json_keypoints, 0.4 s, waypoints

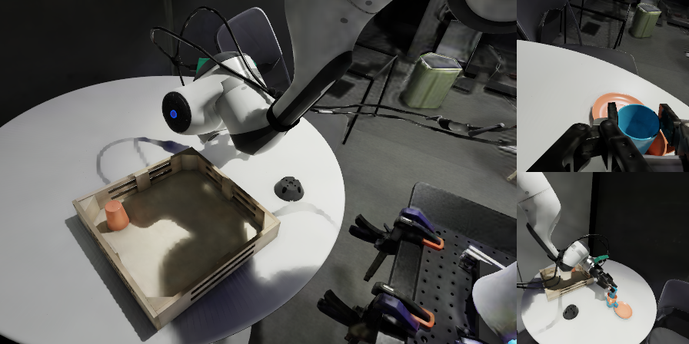R 647 -216 105, 1 -92 -40, -97 -10 20, 40. Camera 323 442 542, 30 -67 -68, -87 -48 10
{"arm": {"points": [645.4, -106.2, 152.7, 676.2, -213.1, 98.7, 617.5, -219.2, 110.9]}}

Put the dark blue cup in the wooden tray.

{"arm": {"points": [647.2, -72.6, 214.9, 656.8, -172.7, 148.5, 636.8, -175.3, 152.7]}}
